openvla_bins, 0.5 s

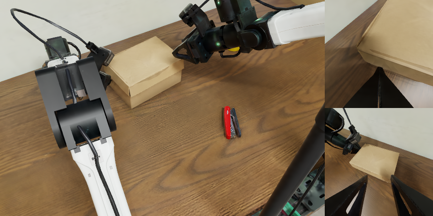R 51 -162 816, -73 4 68, 49 -67 56, 49. L -164 -79 913, 43 -4 90, 83 40 -38, 0. Camera 694, 0 -65 -76

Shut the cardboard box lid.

128 128 128 128 128 128 135 128 128 128 128 128 128 0
